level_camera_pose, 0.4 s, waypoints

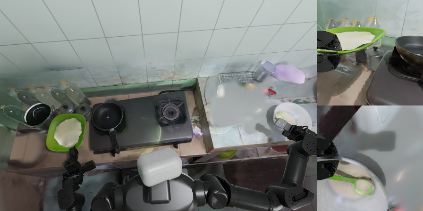R 804 1099 312, 27 91 33, 52 -42 74, 3. L -544 1138 217, -30 46 84, 23 89 -40, 3. Camera 1406, 0 91 41, 100 0 0
R701775328527591533552458574003 L364784304470546584523589460003

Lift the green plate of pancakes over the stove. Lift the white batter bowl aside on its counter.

R703780328527591532552458575000 L379766308484545588515589457000
